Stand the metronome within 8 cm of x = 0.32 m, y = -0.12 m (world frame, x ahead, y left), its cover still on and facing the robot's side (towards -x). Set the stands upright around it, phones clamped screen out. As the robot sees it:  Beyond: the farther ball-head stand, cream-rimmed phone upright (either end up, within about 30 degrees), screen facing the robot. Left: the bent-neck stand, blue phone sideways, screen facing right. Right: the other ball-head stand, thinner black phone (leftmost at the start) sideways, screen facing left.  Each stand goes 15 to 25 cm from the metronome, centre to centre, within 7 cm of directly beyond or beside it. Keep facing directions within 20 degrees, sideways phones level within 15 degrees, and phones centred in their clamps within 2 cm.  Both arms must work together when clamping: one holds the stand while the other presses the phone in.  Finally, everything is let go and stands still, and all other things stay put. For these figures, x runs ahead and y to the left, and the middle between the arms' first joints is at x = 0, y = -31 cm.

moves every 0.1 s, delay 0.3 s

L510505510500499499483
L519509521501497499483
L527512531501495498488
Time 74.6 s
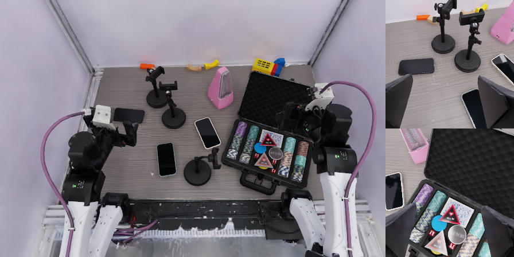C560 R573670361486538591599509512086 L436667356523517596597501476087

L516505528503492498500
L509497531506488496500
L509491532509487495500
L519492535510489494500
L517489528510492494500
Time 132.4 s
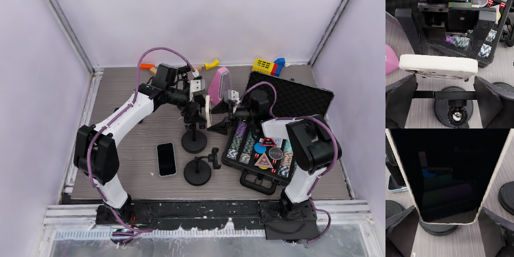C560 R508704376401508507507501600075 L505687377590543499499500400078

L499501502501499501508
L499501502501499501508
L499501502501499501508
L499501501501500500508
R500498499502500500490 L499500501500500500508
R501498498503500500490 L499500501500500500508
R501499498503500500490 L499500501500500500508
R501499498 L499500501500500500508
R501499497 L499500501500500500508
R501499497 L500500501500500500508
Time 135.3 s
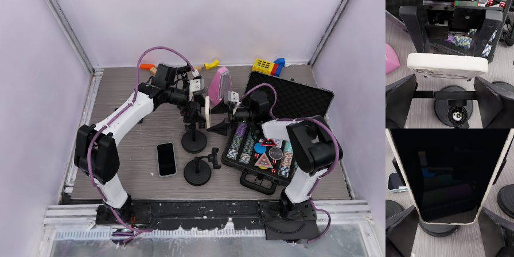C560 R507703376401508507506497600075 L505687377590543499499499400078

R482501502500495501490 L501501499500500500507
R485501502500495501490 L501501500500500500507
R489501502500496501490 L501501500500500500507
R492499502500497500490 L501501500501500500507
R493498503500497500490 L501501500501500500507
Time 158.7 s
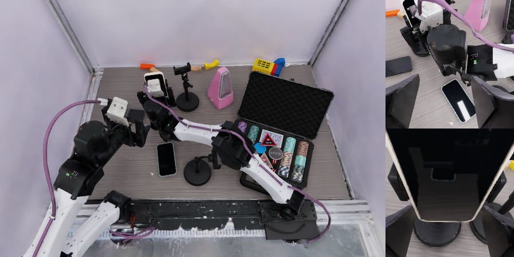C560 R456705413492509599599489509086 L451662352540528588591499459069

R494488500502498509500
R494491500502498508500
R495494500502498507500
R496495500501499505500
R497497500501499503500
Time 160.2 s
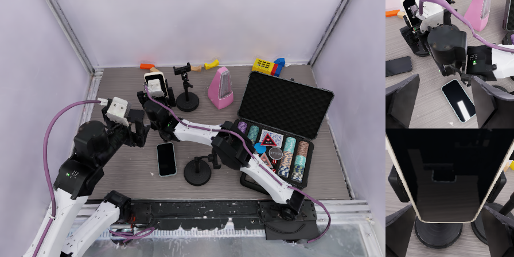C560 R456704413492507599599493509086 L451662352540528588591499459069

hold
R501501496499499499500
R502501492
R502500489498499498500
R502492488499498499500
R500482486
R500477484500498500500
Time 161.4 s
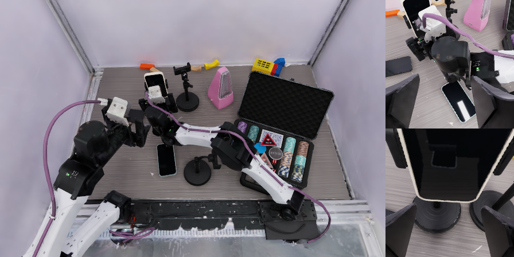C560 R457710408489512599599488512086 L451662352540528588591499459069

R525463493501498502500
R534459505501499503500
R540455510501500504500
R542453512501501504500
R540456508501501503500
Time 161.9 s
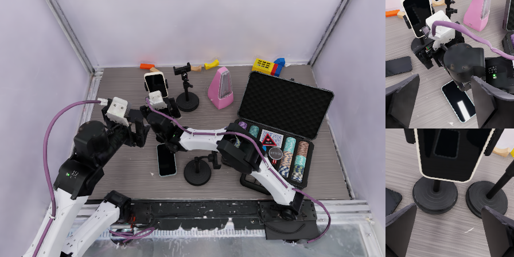C560 R461708399484515598597484518086 L451662352540528588591499459069

R537457508 L502511501495498501517
R536461510500501500500 L504521501489496501517
R535465513499502499500 L505529501485495501512
R534467519498503498500 L503536503481492502500
R531469523498503498500 L501538503480490502500
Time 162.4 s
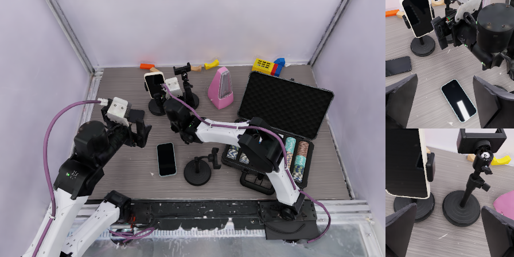C560 R475694403485514598598488516086 L452663352540528587591498459079

R527468526498503498500 L501536502481490502500
R517468519 L502539501479489501500
R509471510 L502543501477488501500
R503479501 L503547500475488501500
R502482499 L504549500473488502500
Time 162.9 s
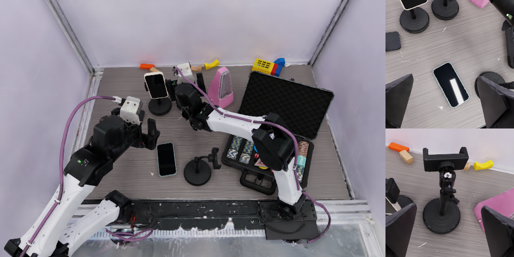C560 R487687412490517598598487513086 L455675352535548581593492465086

R502480499 L505549498473488502500
R502479500 L505550497473487502500
R501479500 L506546496474487500500
R501480500503501502500 L506546496474488500500
R501485500 L507547496474488500500
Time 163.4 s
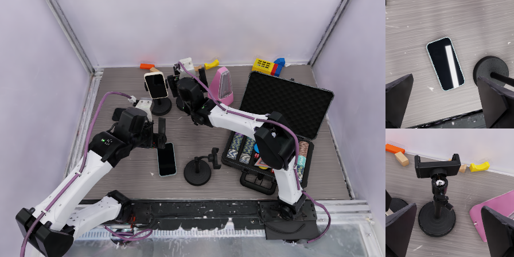C560 R488686413490519598598486513086 L458695353521576562598486483086

R501495500 L508547495473489500500
R501503500 L504532496481491499500
R501506500 L503531497482491499500
R501506500 L503528498484491498500
R501506500 L504532498483492499500
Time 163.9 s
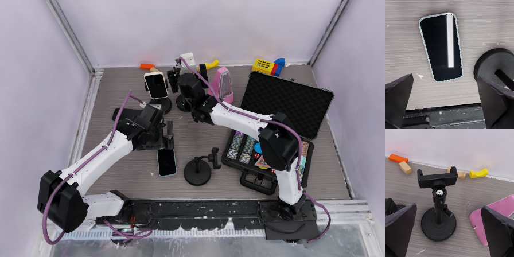C560 R488679413490515598599489512086 L461712352513591540599487499086

R500506500 L503531499485493500500
R500506500 L502524500488495500500
R499506500 L501518501492496500500
R499506500 L500514502493497500500
R499506500 L500512502494497500500
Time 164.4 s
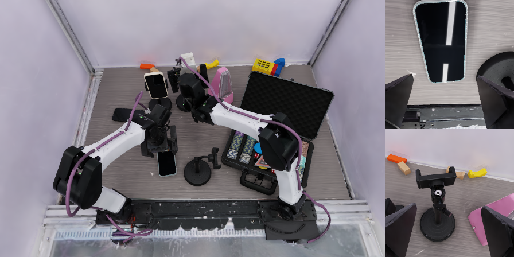C560 R489679414491515598599488511086 L462725351508598520599490510086

R499506500 L499510501494498500500
R499506500 L499509501495498500500
R499506500 L499508501495498500500
R499505500 L499508501495498500500
R499505500 L498507501495498500500
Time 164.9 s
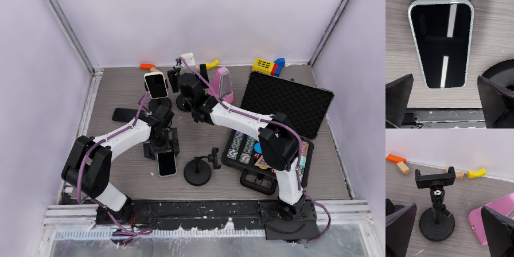C560 R489679414491515598599488511086 L462731350506599514599492512086

R499505500 L498504501496498500500
R499505500 L498502501497498500500
R499505500 L498500500498498500500
R499505500 L498500500498498500500
R499505500 L497500499497498500500
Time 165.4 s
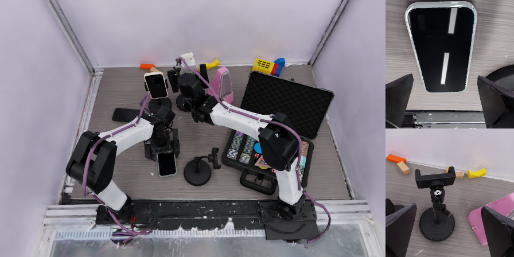C560 R489679414491515598599488511086 L463733351505599512599493513086

R500503500 L497500499497498500500
L497500499
L497501497
L498501496
L498500496
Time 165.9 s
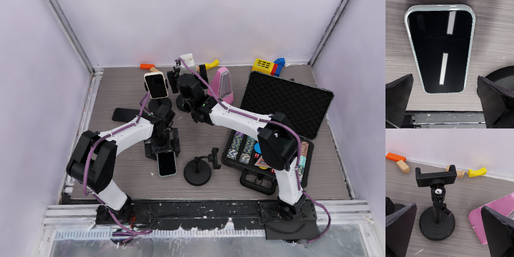C560 R488680414491516598599488511086 L463733352506599512599493514086

L499500497
hold
hold
hold
hold
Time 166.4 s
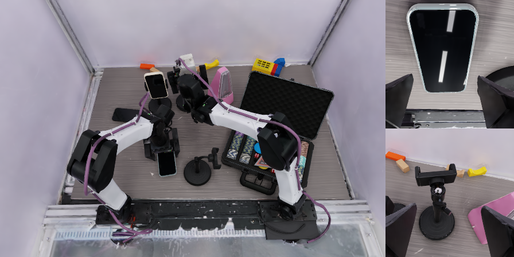C560 R489681413491516598599487511086 L462733351506599510599493515086

L501506500499501501500
L502511499497502502500
L502512499497502502500
L501512498497502502500
L502510499498501501500
L503509500498501501500
L503511501497501502500
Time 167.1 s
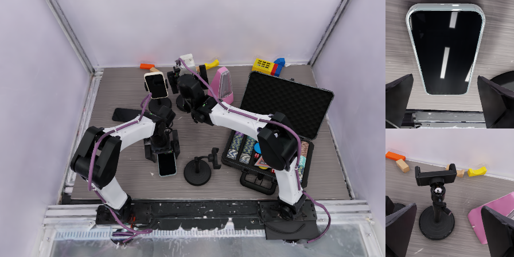C560 R489681413491516598599487511086 L462736350503600505599496515086

L503510502498502502500
L503510502498502501500
L502508500
L503505501
L503502502
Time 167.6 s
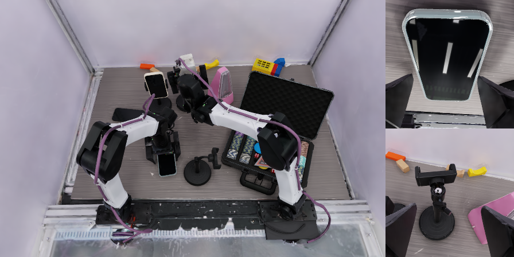C560 R489681413491516598599487511086 L462740350500600500599500515086

L503501502
L503501501
L503501501
L503501501
L502501500
hold
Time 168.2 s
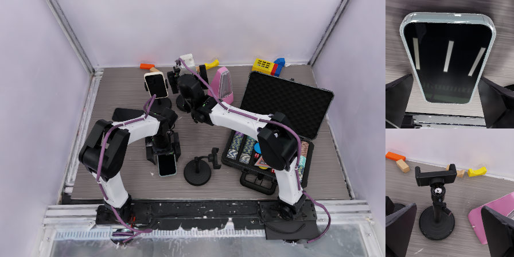C560 R489681413491516598599487511086 L462741350500600500599500515086

hold
hold
hold
hold
hold
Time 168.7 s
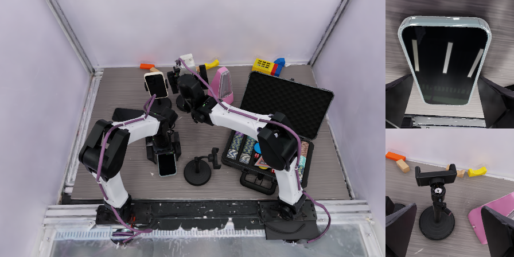C560 R488681413491516598599487511086 L462741350501600501599499515086

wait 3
L499501499499500501460
L499501499499500501460
L499501499499500501460
L499500500499500501460
L500500500500500501460
L499495500
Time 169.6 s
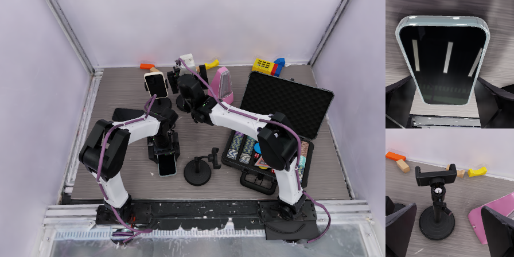C560 R488681413491516598599487511086 L462741350501600501599499514075

L499490500
L500470500
L500451500
L500454502
L498464500
L495478496
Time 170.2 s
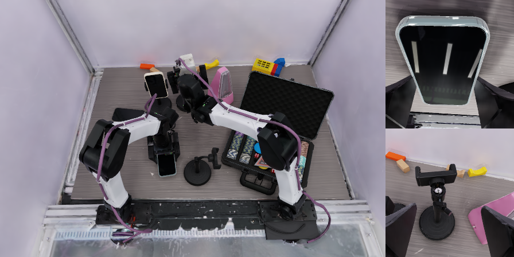C560 R488681413491516598599487511086 L463739350500600499599500514075

L495485495
L497486498
L498487500
L499488501503499498490
L500490502503499498490
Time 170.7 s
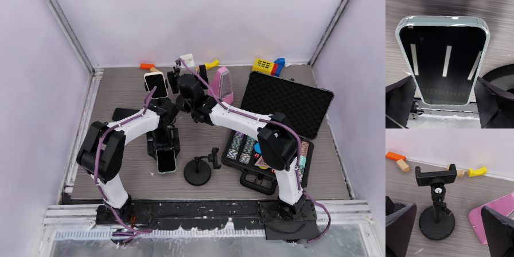C560 R488681413491516598599487511086 L463732350499600498599501513075

L500494503
L500499502
L500501501
L501502501
L501502501
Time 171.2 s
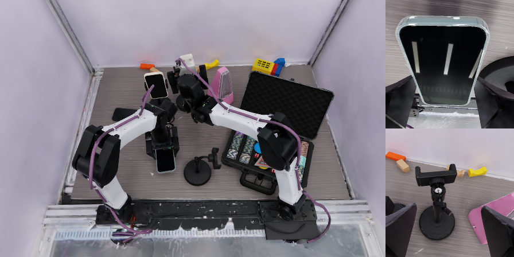C560 R488681413491516598599487511086 L463728350501600500599499513075

L501502501
L500502501
L500502501
L500502501
L500501501
L500502501
R500485497 L500502501
R501471494 L500502501
R502463492
R501447489
R501438487
R501443487
R503446485
R505451485
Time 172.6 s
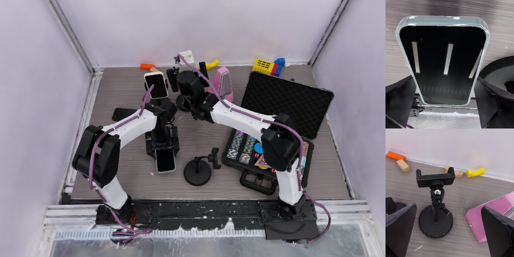C560 R488672412490516598598487512086 L463728350501600501599499513075

R505458486
R506455485 L511500507500505501490
R507455484 L522500515501511501490
R507459485 L527500519502513501490
R506474489 L533499520503518500490
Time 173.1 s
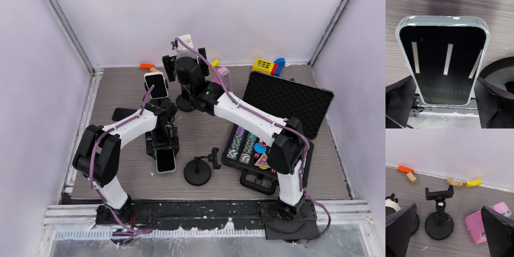C560 R487656408489515598598488513086 L463728350501600500599499513075

R504495494497502498500 L534498519503520501490
R502509498496502496500 L532497519503519501490
R501509499496502497500 L533498520502519502490
R500505499498502499500 L531499518502520503490
R500503500 L528498517501519503490
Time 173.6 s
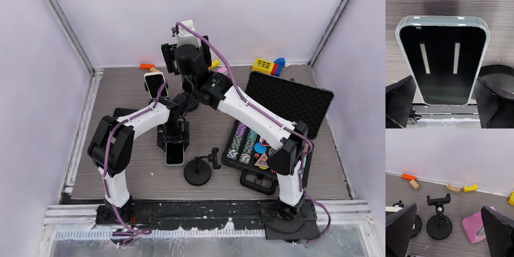C560 R489642404489513598599489513086 L474730359502600503600498500075

R499502501 L529499517502520503490
R498502501 L530499517501521503490
R497503501 L528499516501520503490
R497504501 L525504517500519503490
R498505501 L519508515499517503490
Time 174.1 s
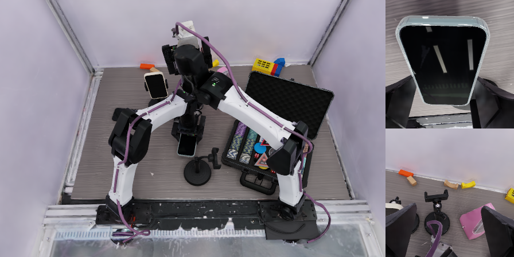C560 R490643404490515598599488512086 L487731369503600505598498480075

R499502501 L515509514498516503490
L511506509498513503490
L505507501497510503490
L501507495497507503490
L500508493497506503490
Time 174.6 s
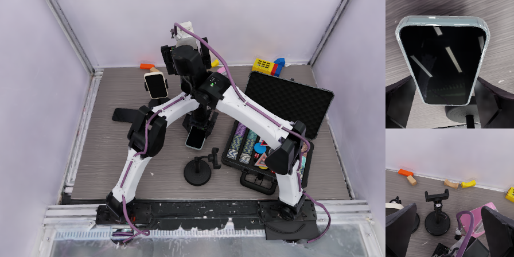C560 R489644404491516598599488511086 L497735379503600506593499464075

L501508494497505503490
L502507495498504503490
L502505495498504502490
L502503495498504502490
L503503495498504502490
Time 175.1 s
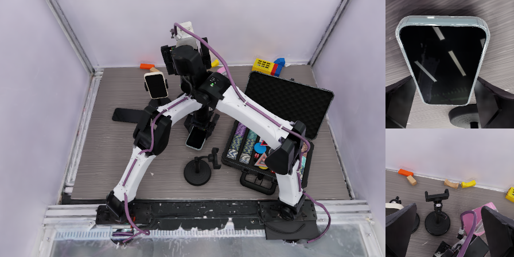C560 R489644404491516598599488511086 L497739380501600503592500460075

L503504496498504502490
L502504495499503502490
L502504495499503501490
L502504495499503501490
L502504494499503501490
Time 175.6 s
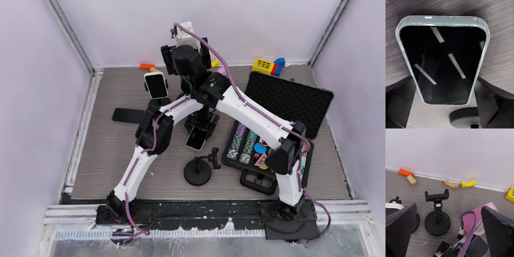C560 R489644404491516598599488511086 L497741380499600501591501460075

L502504494499503501490
L502504494499503501490
L502504494499503501490
L501504494499503501490
L501504494498503501490
L501503495
L501503495
L502503495
L502503496
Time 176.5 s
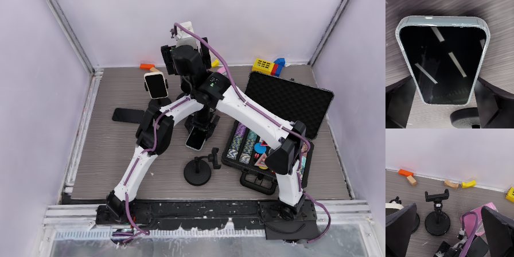C560 R489644404491516598599488511086 L497741380498600502591502458075

L502503496
L502503496
L502503496
L502503496
L502503496
L502503496
L502503496
L501503496
L501503496
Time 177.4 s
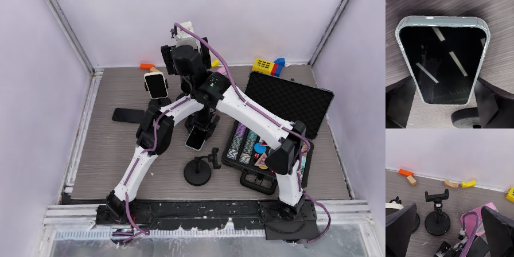C560 R489644404491516598599488511086 L497741380498600502590503457075

L502503496499500500514
L501503496499500500512
L501503496499500500512
L499502500
L496502503
L496502503
L496502503
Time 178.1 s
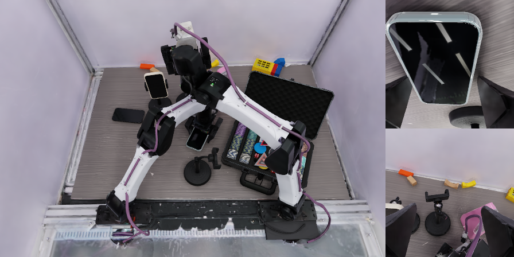C560 R489644404491516598599488511086 L499741378498600501589502455085

L495502503
L495502502
L495496502
L495491502501498499500
L495486502502498499500
L496482503503498498500
L496475504505498497500
L496468504506498496500
L485460502512496494500
L475451502519494491500
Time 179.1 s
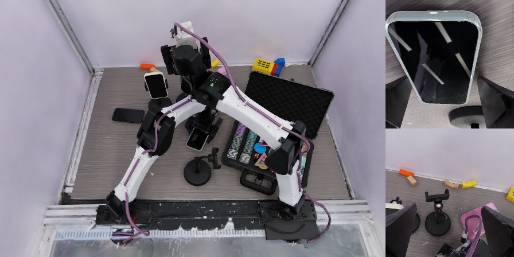C560 R489644404491516598599488511086 L499741378499600500589501455086

L473448505522494490500
L475444517527492487500
L474448529530490485500
L465456528528489487500
L460456529527488488500
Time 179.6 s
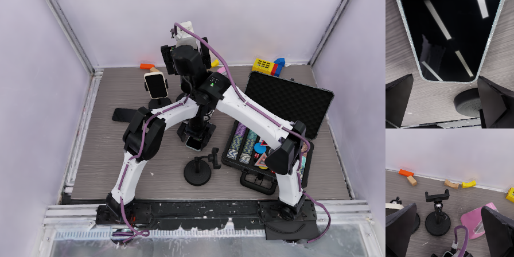C560 R489644404491516598599488511086 L490735368502600504590500456086

L462453532528488488500
L461451531528489488500
L471456530524491490500
L471454531522492492500
L471452533520492493500
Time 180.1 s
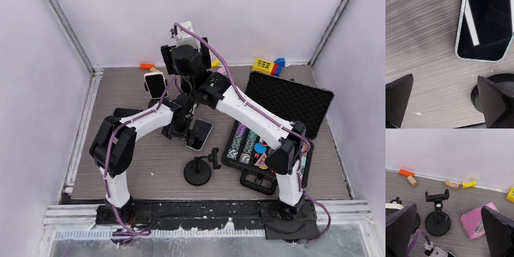C560 R489644404491516598599488511086 L475728369512596523594496467086

L464450531519491494500
L468453527517492494500
L472449528516493495500
L475448528514493496500
L473444532512492497500
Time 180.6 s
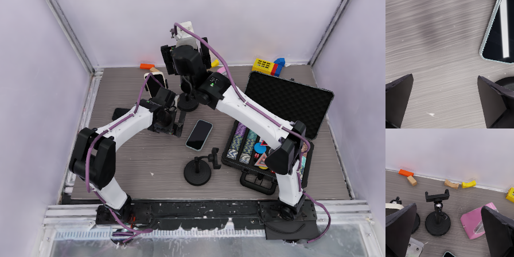C560 R489644404491516598599488511086 L464719375515591538597494477086

L477444531513493497500
R501510496495501501500 L477442534512493497500
R502519493490502502500 L477447532508493498500
R503528489485503503500 L474445535507492499500
R502530490486503502500 L477453531506493500500
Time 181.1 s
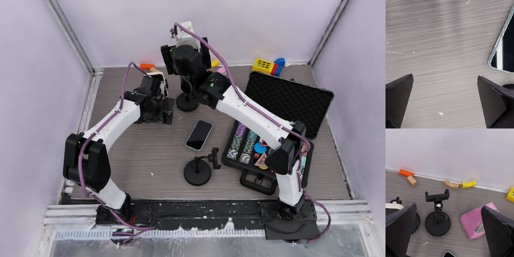C560 R489644404491516598599488511086 L458710382514589544598493483086

R502545488481504502500 L482466517505495500500
R502557485476505502500 L487475507505498500500
R502550487479505501500 L490478505506498500500
R504554484477506502500 L491476508507498500500
R507557481475506502500 L490476509508498500500
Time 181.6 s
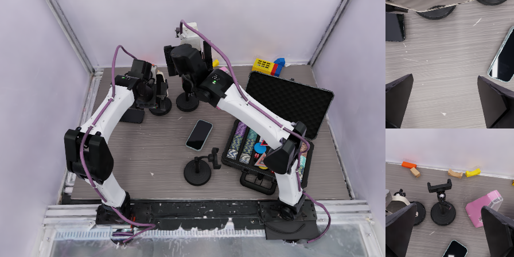C560 R490647401492526596599496509086 L453701390512588545599492490086

R507546483479505502500 L490476509508498500500
R507549481477506502500 L492476510508498500500
R508553481475507503500 L494478508507499500500
R508544485479507502500 L497483505506499500500
R510550484477508502500 L498489501504500500500
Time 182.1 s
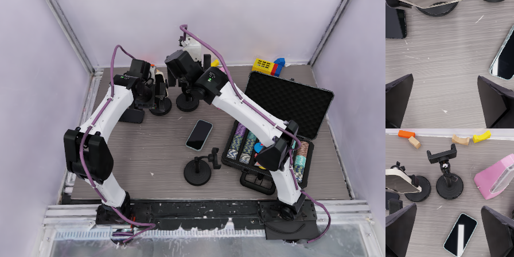C560 R489662396494549587600504505086 L451699391512588546599492491086

R511551481475508502500 L498494499
R511555478472509503500
R511558477470510504500 L499502500
R510559476469510504500 L500504501
R509559475468510504500 L500504501
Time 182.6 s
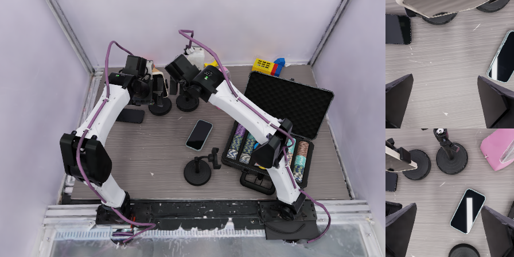C560 R490675391495568573599511497086 L451694392513585550599491490086

R510561473467510503500 L500504501
R511566471466510501500 L500504501
R511569470465510501500 L500504501
R511567469465509501500 L500504501
R510564470465509502500 L500504501
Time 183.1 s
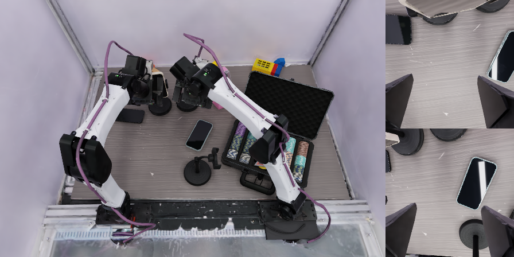C560 R491690385492587549597519482086 L451694392513585551599491490086

R510562470466509502500 L500504500
R509548475473508500500 L500504500
R508549476475507500500 L500504499
R506546477477507500500 L500504499
R508548477477506500500 L500504499
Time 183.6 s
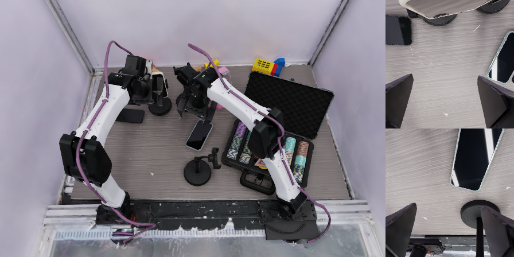C560 R492707380490597521594516469086 L451694392513585551599491490086

R509547482480506498500 L500504499
R509542485483505497500 L500503499
R508535487487504496500 L500503500
R509530486488503495500
R511528486489502495500
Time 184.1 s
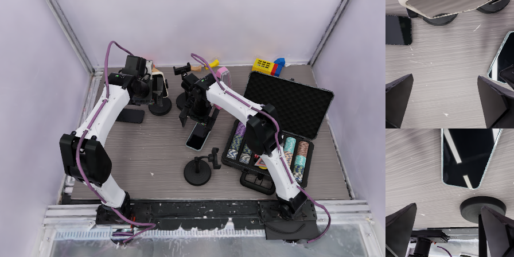C560 R492721376487599501591512460086 L451694392512585551599492490086

R512527486489502494500
R513526486489502494500
R513526487490502494500
R513525487490502494500
R514522487490502494500
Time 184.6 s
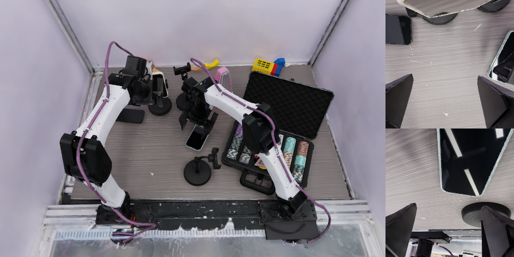C560 R491726375486599497591511459086 L451695392512586550599492490086

R514520486491502494500
R514518486491502493500
R514516486492502494500
R514515486492502494500
R514515486492502494500
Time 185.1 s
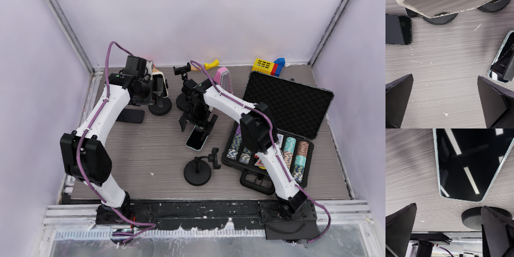C560 R491729376486599495590510459086 L451695392512586550599492490086

R513512488492502494500
R509508492494501496500
R506504494496501497500
R503500496
R501497497
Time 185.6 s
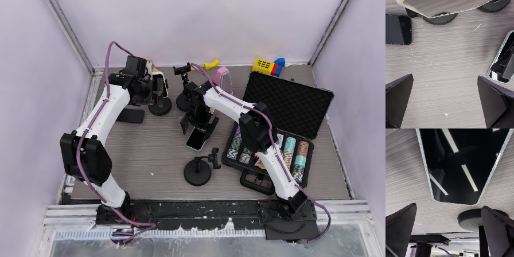C560 R493732374489599491590506457086 L451695392512586550599492490086

R500497499
R500497499
R499498500
R499498500
R499498500
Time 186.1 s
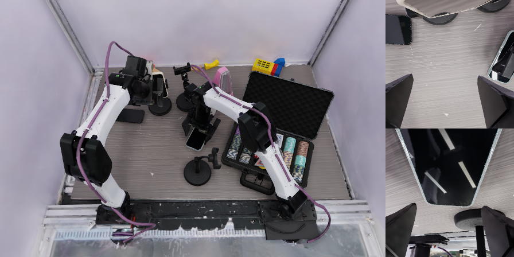C560 R495733372492599488590502456086 L451695392512586550599492490086

R499498500
R499498500
R499497501
R498497501
R498497501
R498497501
R497502500
R495506498500499500500
R495506498
R495508499
R495510499499500499500
R495513499
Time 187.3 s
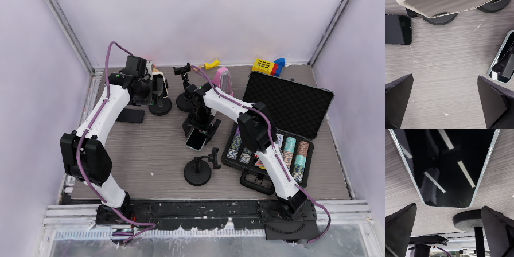C560 R495734372492599487590501456086 L451695392512586550599492490086

R496516499
R497519499498499498500
R497521499497499497500
R498520498497499497500
R497516499498499498500
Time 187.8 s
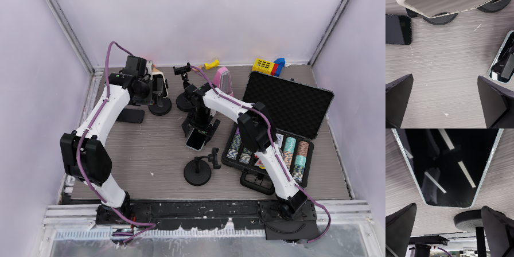C560 R494734372492599488590502456086 L451695392512586550599492490086

R496509500
R496506501
R496506501
R496506501
R496506501
